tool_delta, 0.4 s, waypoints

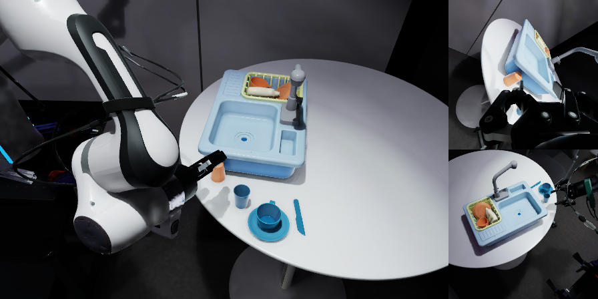R -26 564 533, 48 38 79, 67 -74 -5, 66. Camera 686, 0 70 72, 100 0 0

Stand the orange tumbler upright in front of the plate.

R516490510494518559501
